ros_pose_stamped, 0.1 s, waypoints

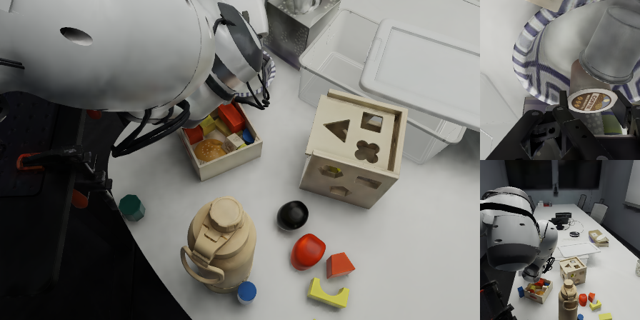R 504 177 48, 40 41 -82, -72 70 0, 50. Camera 432 -387 663, 4 45 -89, 100 -7 1
pose: {position: {x: 0.5038, y: 0.1772, z: 0.0481}, orientation: {x: -0.372, y: 0.879, z: 0.117, w: 0.276}}
gripper: {position: 0.0500}

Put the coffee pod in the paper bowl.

pose: {position: {x: 0.5064, y: 0.1757, z: 0.0484}, orientation: {x: -0.366, y: 0.880, z: 0.120, w: 0.278}}
gripper: {position: 0.0103}
